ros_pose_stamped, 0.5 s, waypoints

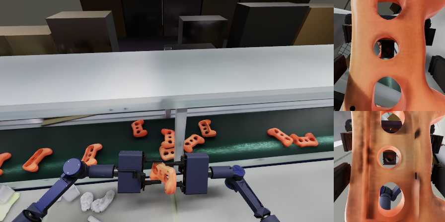R 347 -10 228, -10 99 11, -58 3 -81, 69. L 362 28 220, 5 -99 -10, -60 5 -80, 74. Base. Camera 45 -3 794, 76 0 -65, 0 -100 0
right_pose: {position: {x: 0.3467, y: -0.0097, z: 0.2284}, orientation: {x: -0.645, y: 0.171, z: 0.259, w: 0.698}}
right_gripper: {position: 0.0692}
left_pose: {position: {x: 0.3617, y: 0.0282, z: 0.2197}, orientation: {x: 0.251, y: -0.698, z: 0.641, w: 0.195}}
left_gripper: {position: 0.0742}
base: {forward: 0.0000, left: 0.0000, turn_left: 0.000}

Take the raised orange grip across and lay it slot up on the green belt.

right_gripper: {position: 0.0524}
left_pose: {position: {x: 0.3599, y: 0.0460, z: 0.2244}, orientation: {x: 0.251, y: -0.698, z: 0.642, w: 0.193}}
left_gripper: {position: 0.0820}
